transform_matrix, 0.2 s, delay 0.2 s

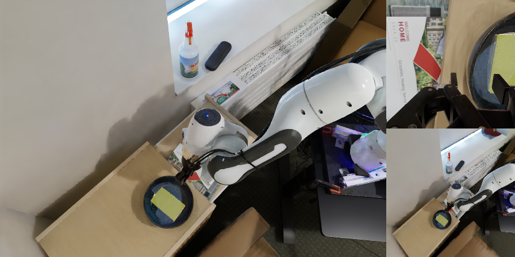R 706 162 101, 16 25 -95, 52 80 30, 51. Camera 666 414 1050, 3 -43 -90, -100 -9 1
matrix: -0.839 0.519 0.164 0.706 0.545 0.799 0.254 0.162 0.001 0.302 -0.953 0.101; gripper: 0.051

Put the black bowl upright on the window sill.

matrix: -0.843 0.512 0.164 0.716 0.538 0.803 0.256 0.175 -0.001 0.304 -0.953 0.057; gripper: 0.052
